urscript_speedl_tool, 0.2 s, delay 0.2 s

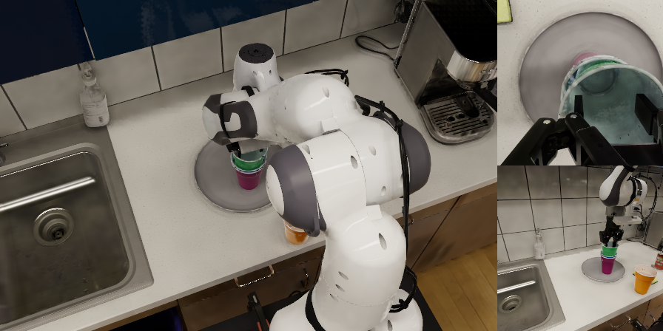R 2 1132 760, -3 100 0, -93 -3 -36, 53. Camera 1427, 0 85 53, 100 0 0

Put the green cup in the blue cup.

speedl(in_tool([0.000, 0.004, 0.023, -0.01, -0.01, -0.01]), a=5)
rq_move(97)
